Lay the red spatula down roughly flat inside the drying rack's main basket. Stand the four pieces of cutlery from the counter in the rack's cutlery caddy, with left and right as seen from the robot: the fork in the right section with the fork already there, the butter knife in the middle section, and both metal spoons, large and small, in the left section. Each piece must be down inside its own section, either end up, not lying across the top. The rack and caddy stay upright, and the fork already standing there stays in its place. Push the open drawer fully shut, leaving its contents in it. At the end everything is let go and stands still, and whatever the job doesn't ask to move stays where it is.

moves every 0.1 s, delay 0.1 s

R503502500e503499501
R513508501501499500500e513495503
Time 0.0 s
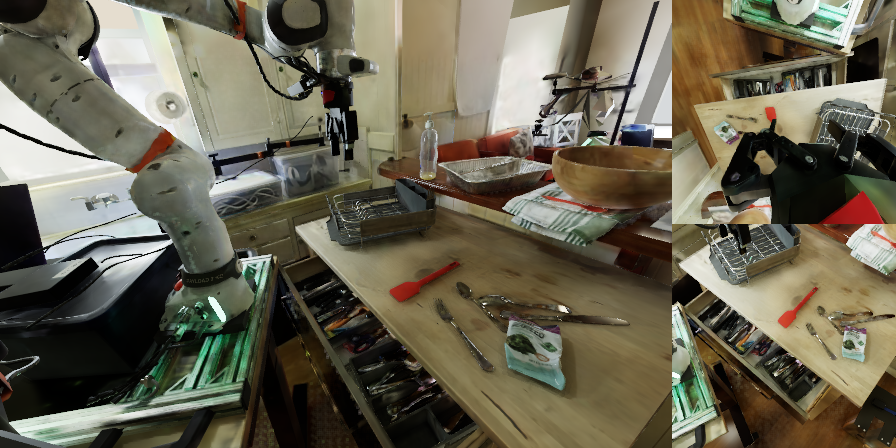C526 R502537403496600496467502594085e392455369

R527517503501498500500e528491507
R544530504502496500500e547487511
R560543503502495500500e567485516
R572557500502494500500e585486519
R579570497502494500500e599491521
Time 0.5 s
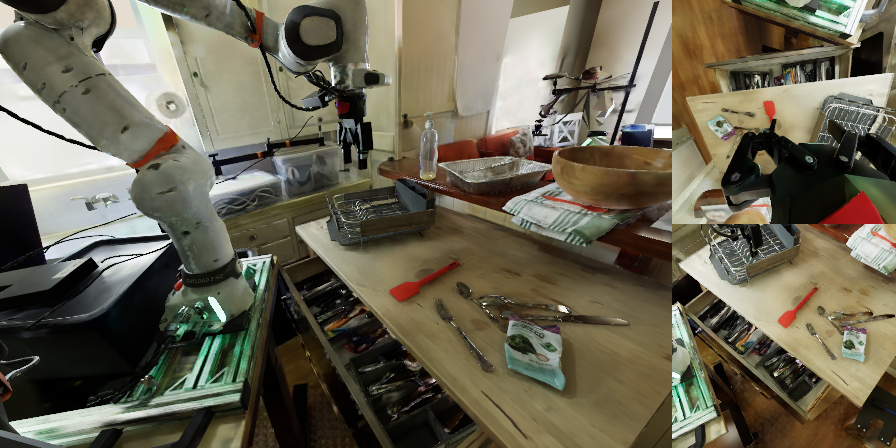C526 R512546405498600498464501593085e402452371

R582582493502493500500e609500521
R580591489501493500500e613510520
R575598486500493500500e613520518
R567601483499493500500e608530515
R557600482499493499500e599537512
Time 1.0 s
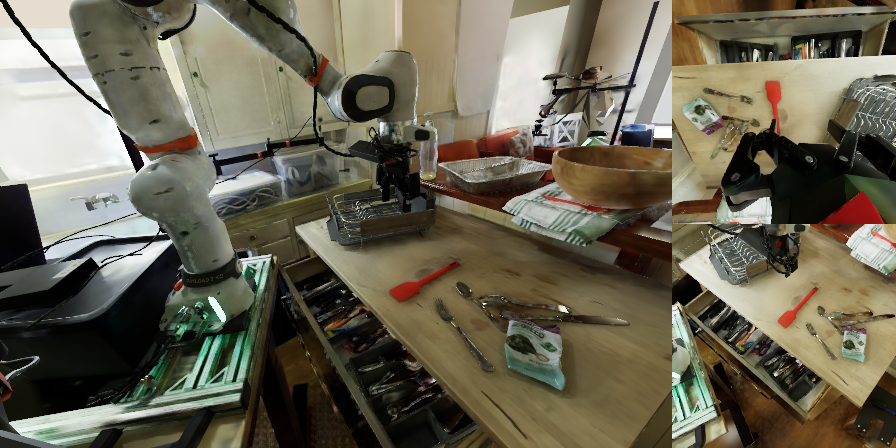C526 R537577403498600501458498591085e436453378

R548594481499493499500e587540509
R538582482499493498500e572540506
R530565484499494498500e555535504
R522543488499496498500e536525502
R516521492500497498500e520515500
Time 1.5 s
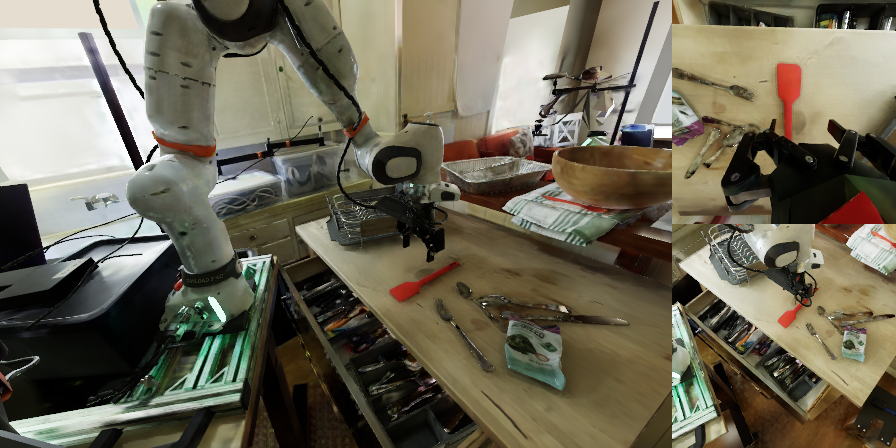C526 R549610398498600500452499588085e464465382

R513506495500498498500
R510497496500498498500
R508495497
R506496496
R505497496
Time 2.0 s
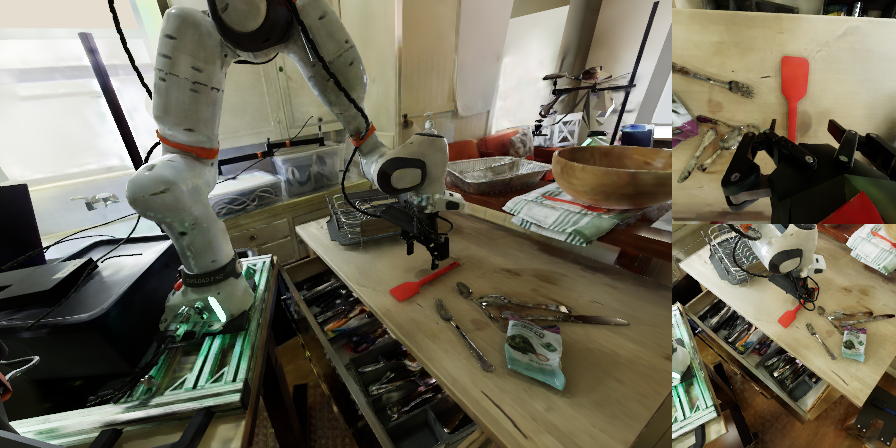C526 R552614397499600500451499587085e469468382

R504498496
R502498497
R501499498
hold
hold
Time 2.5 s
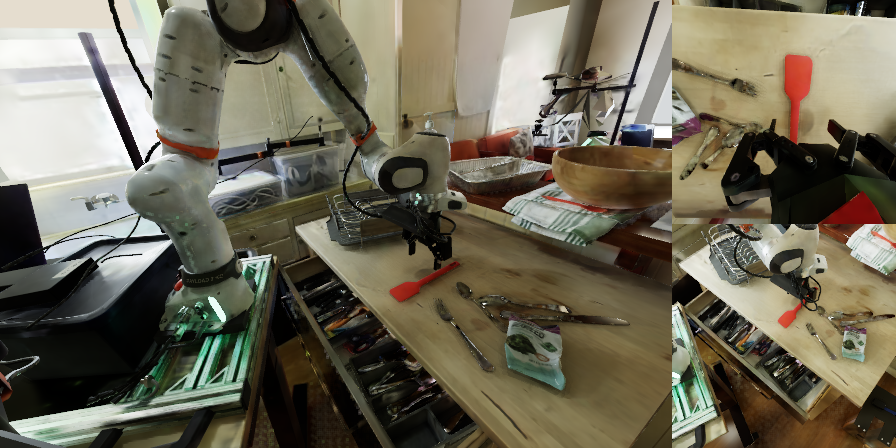C526 R553613396499600500450500587085e469468382

hold
R500503500500500500492
R500506500500500500492
R500510499500500500482
R501515499500501500489
R501518499500501500480
R501520499500501500489
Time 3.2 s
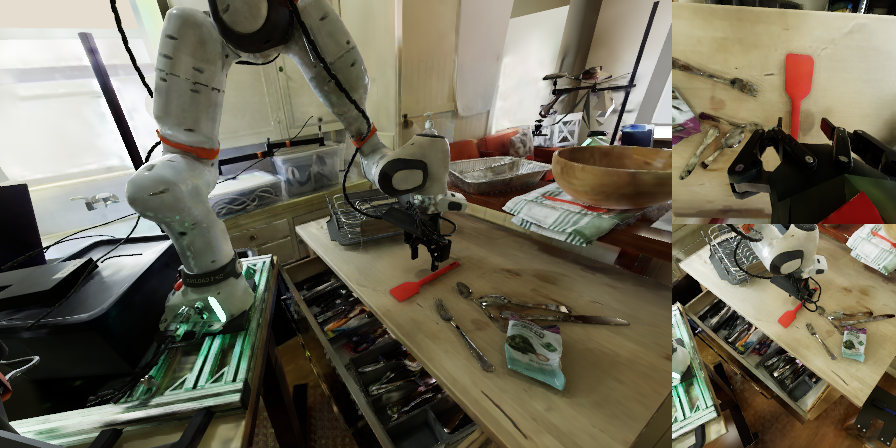C526 R553615396500600500450500587065e470469382

R502520499500501500479
R503520499500501500488
R504522500500501500489
R504526500
R504524501
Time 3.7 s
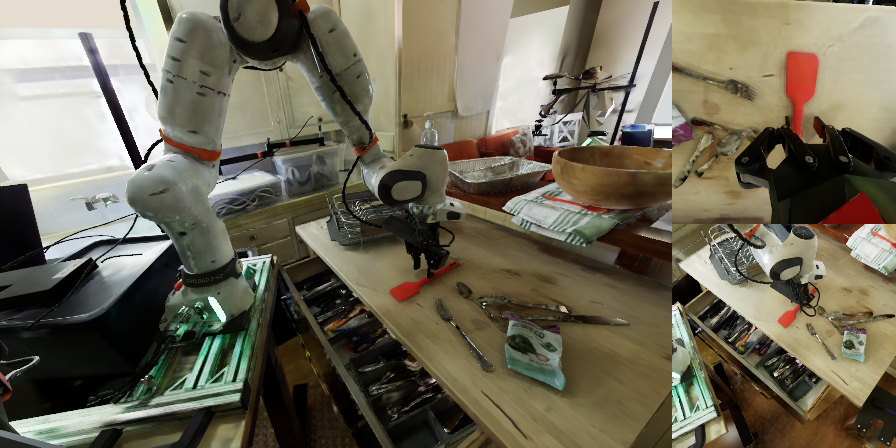C526 R553621395500600500450500587043e473472382

R503521500
R504516500
R504513501
R504511501
R503510501
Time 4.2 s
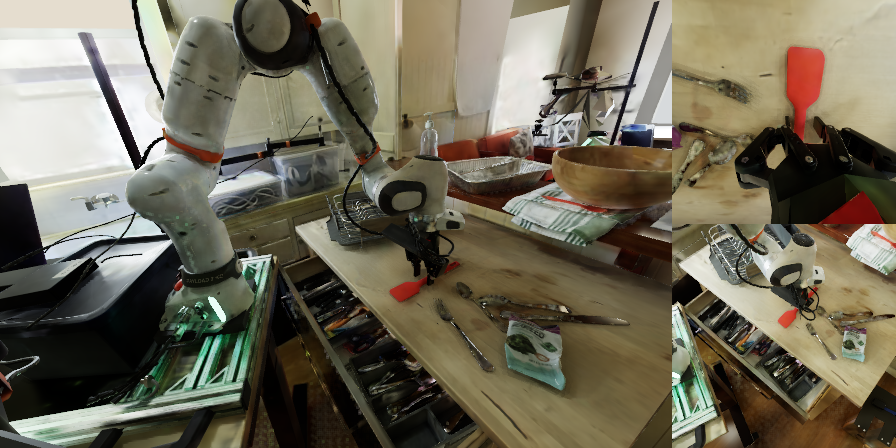C526 R553627395500600500450500587043e476475383

R503510501
R502511500
R502509500500501500487
R502508500500501500487
R502506501500501500478
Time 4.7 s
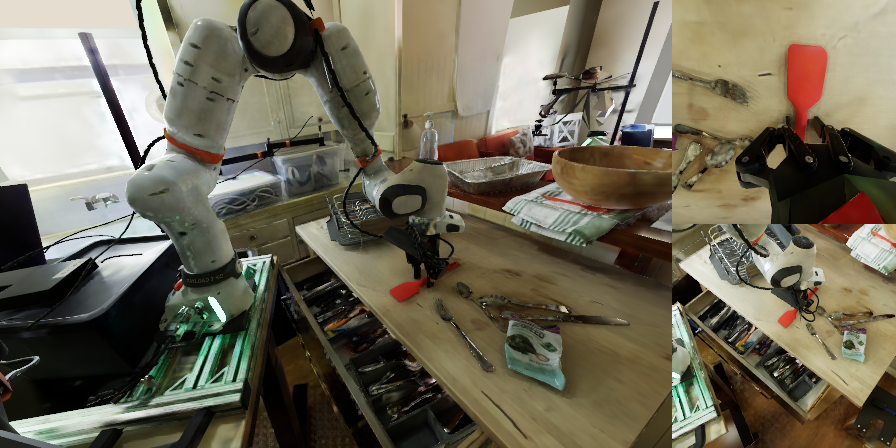C526 R553628395500600500450500587037e477477383

R501503501500501501488
R501502501500501501482
R500503500500501501489
R500501500500501501480
R500500500500501501482
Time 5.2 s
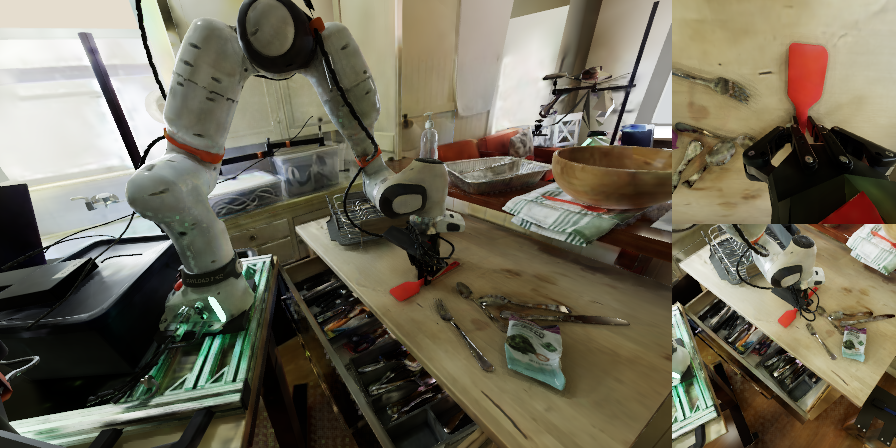C526 R554628396501600500450500587018e477476383

R499479500500501501482
R499458500500501501482
R490443499
R478434497
R466432496
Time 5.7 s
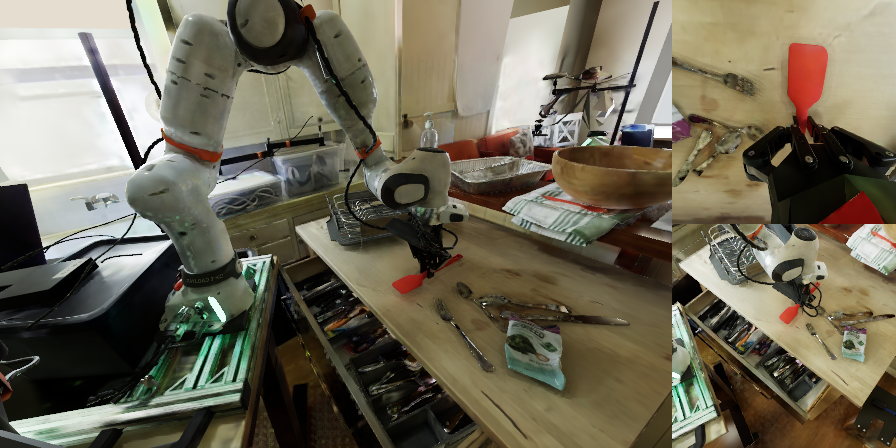C526 R555622396501600500450501587018e475474383

R458435495
R454437494
R453438494
R462455495
R472472497
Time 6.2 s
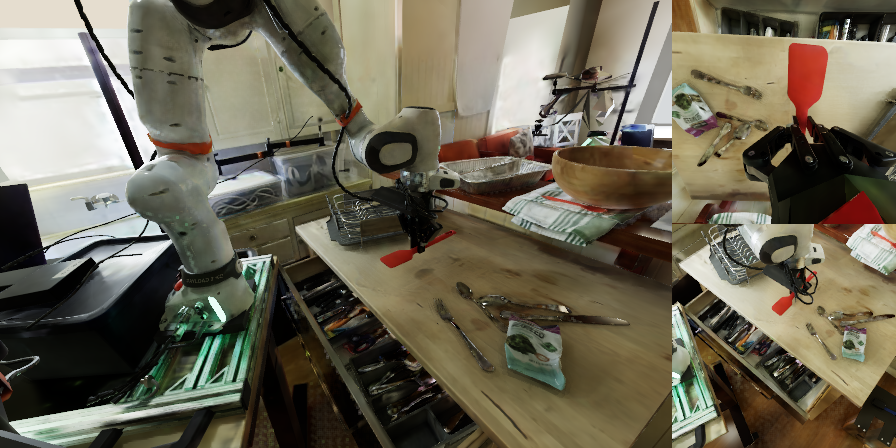C526 R548599394501600500450500587018e456460380

R480488498
R486497499
R489501499
R491500500
R494498500
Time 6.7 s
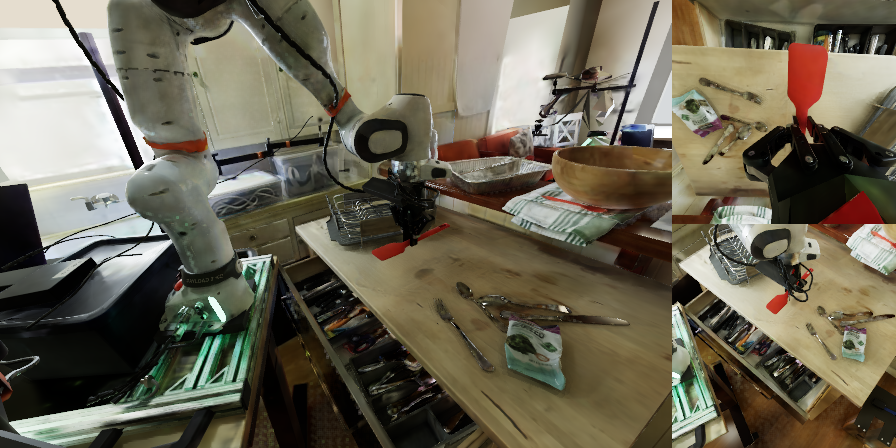C526 R542593394501600500450500587018e448456379

R496497500
R498497501
R499497501
R499498501
hold
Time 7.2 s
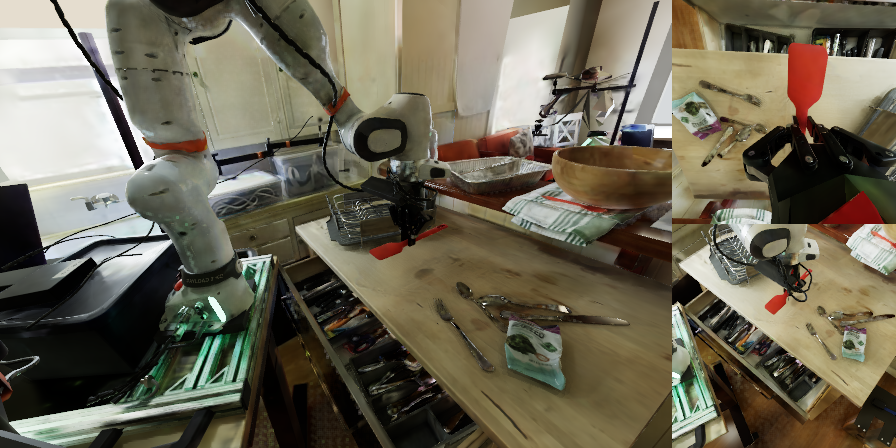C526 R541592393500600500450500587018e448456378

hold
hold
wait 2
R503500511500496500490e502501503
R507497538500485500490e506503510
R511492578500469500490e511506520
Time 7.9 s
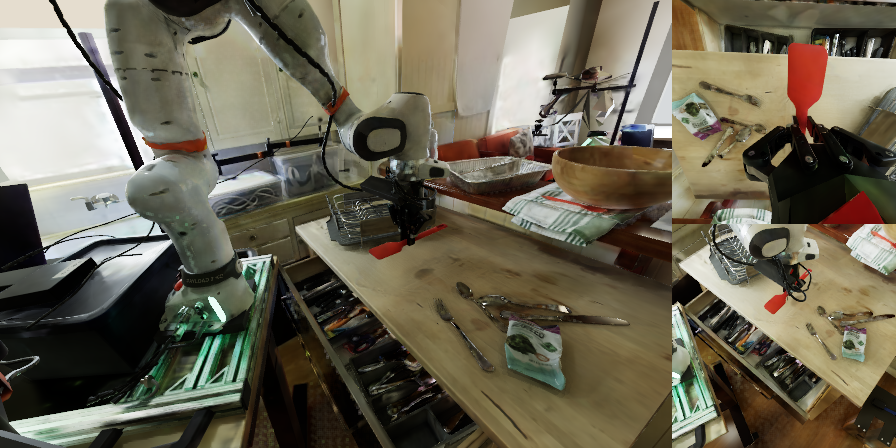C526 R540592395500600500450500586018e447456379

R511487621500453500490e516511533
R511491599500462500490e517510528
R503493619499454501490e520515537
R491494634499446501490e520518545
R494498603499457501490e518517537
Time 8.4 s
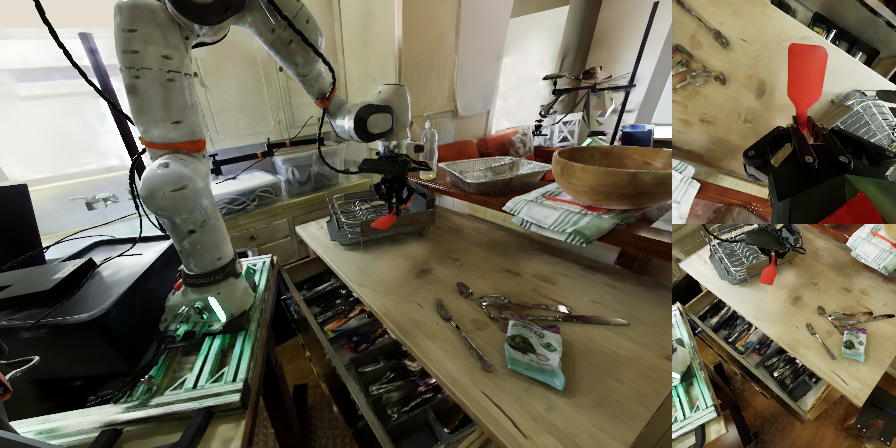C526 R538586433501600501415500553018e448457388

R481497618499453500490e515519544
R470497618499451500490e510520546
R463496614499452500490e507520546
R469498591498462500490e506518538
R486503553498476500490e507514526
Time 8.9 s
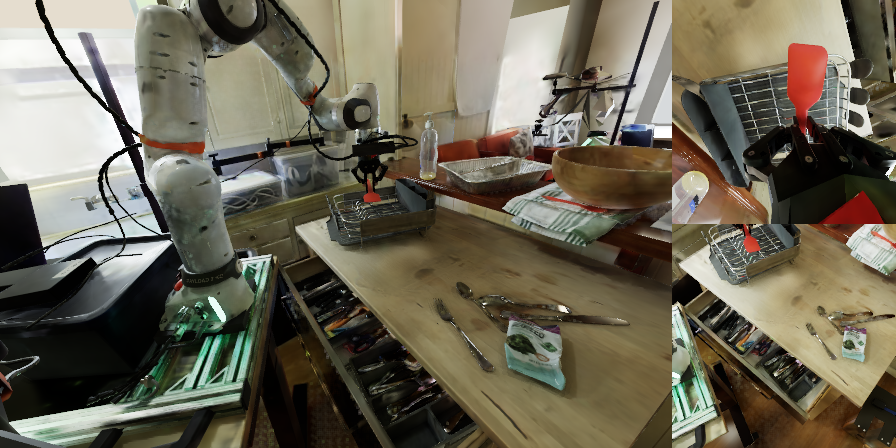C526 R523582477500600501400500498018e448461401

R504506522498487500490
R514508504499493500490
R515507500499496500490
R512506501499496500490
R510505503499497500490
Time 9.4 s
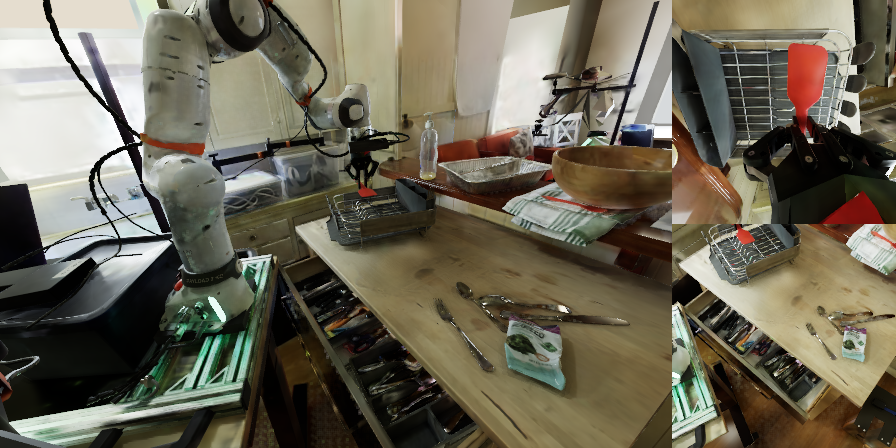C526 R519581486500600501401500485018e448463405

R508505503
R505504502
R503503501
hold
hold
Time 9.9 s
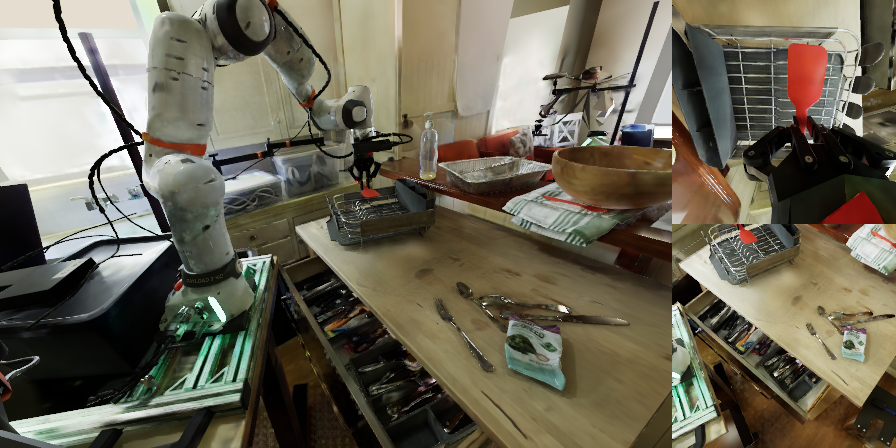C526 R522583487500600500402500482018e450464407

R499498499
R499498499
R499499499
R499499499
R499499499
R499499499
R499499499
R499499499
R499499499
R498499499
R498499499
R498499499
R498499499
R498499499
R498500499
R498500499
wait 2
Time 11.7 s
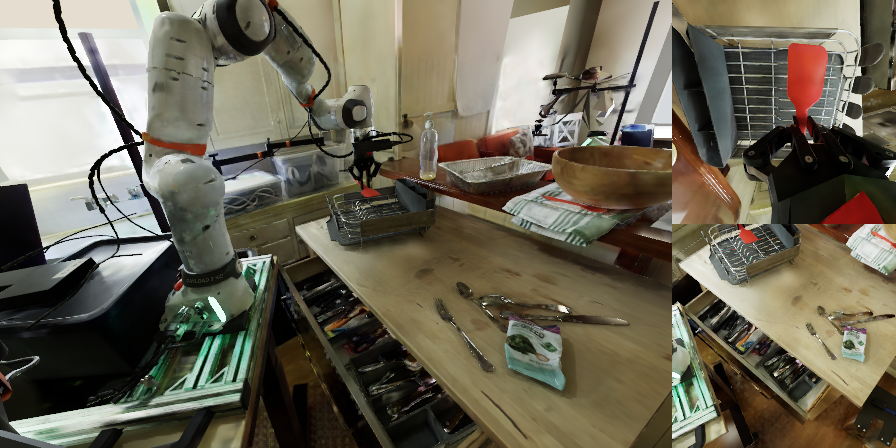C526 R522583487500600500402500482018e450464407

hold
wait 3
R507504501
R514507502
R527514502
R539520504
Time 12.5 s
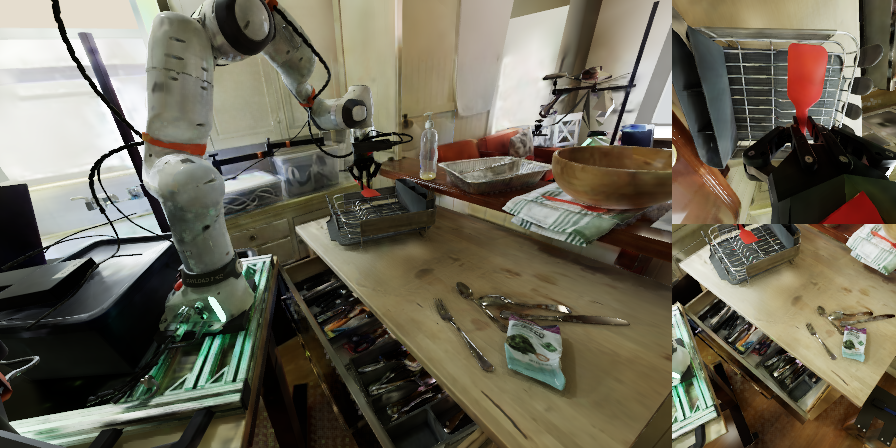C526 R522582486500600500402500482018e450464407

R549526507
R555530509
R556532511500497500490
R555532512500497500490
R547535512500497500490
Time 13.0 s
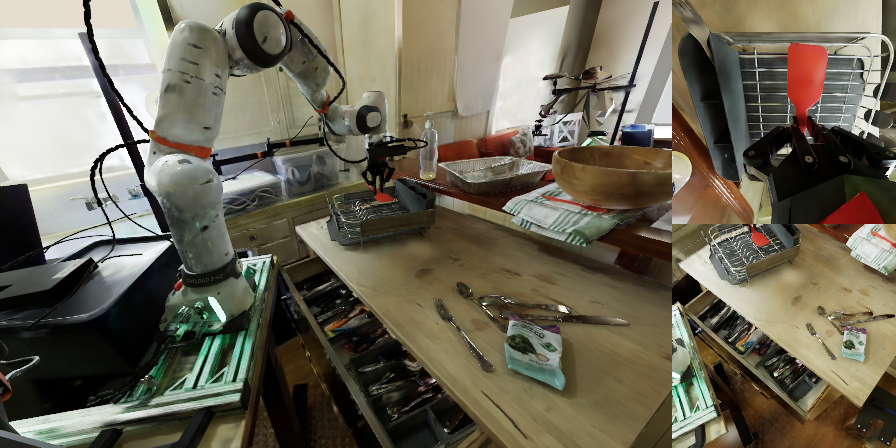C526 R536589485500600500401500484018e458471411

R539539511
R527545510
R519550509
R515549509
R513545508
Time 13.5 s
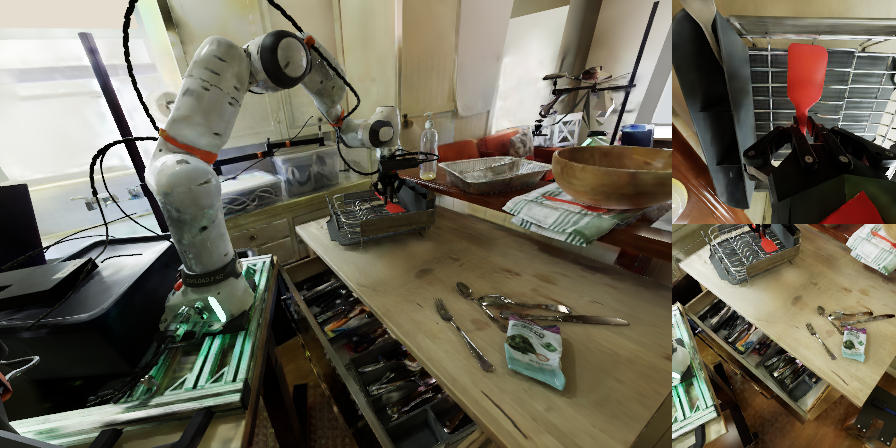C526 R544602486499600499401499483018e466481416

R513537508
R513529507
R512520507502498499490
R512513506502498499490
R511509506502498499520
